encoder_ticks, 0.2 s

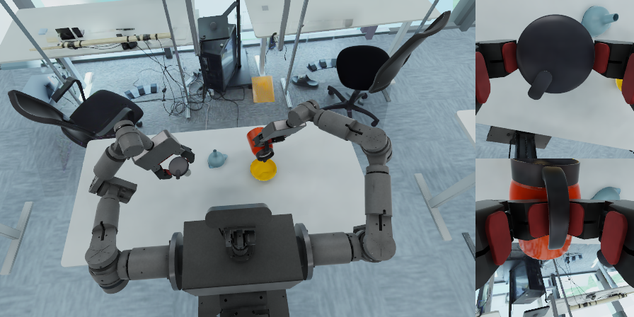R joints 12 78 146 58 125 -46 18, 624 -163 203, 27 33 -90, -29 92 25, 2. L joints -154 -77 130 -104 -62 120 -95, 484 261 259, 19 -20 -96, 41 -87 27, 85. Camera -165 2 1395, 51 -2 -86, -7 -100 -2
2184,2934,3708,2712,3473,1526,2257,2,292,1177,3533,860,1347,3411,970,85

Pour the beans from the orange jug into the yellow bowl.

2183,2931,3710,2711,3473,1525,2249,0,292,1177,3533,860,1347,3411,970,66
